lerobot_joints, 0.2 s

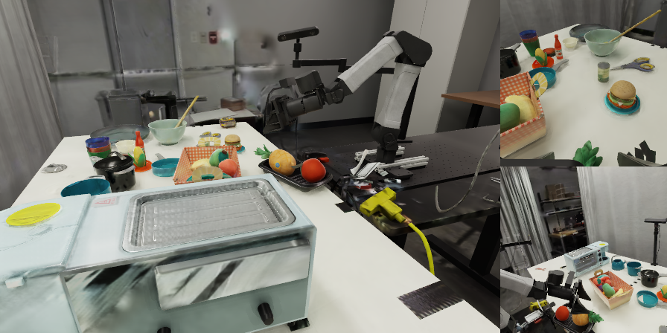R joints -18 81 39 18 22 13, 361 -176 147, 69 -62 -37, -69 -72 -6, 73. Camera 758 749 441, -30 -87 -40, -94 33 0
{"j1.pos": -18.1, "j2.pos": 80.8, "j3.pos": 38.8, "j4.pos": 18.1, "j5.pos": 22.2, "j6.pos": 13.2, "grip.pos": 99}

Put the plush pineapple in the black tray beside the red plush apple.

{"j1.pos": -17.5, "j2.pos": 81.6, "j3.pos": 40.3, "j4.pos": 16.7, "j5.pos": 23.5, "j6.pos": 14.2, "grip.pos": 100}
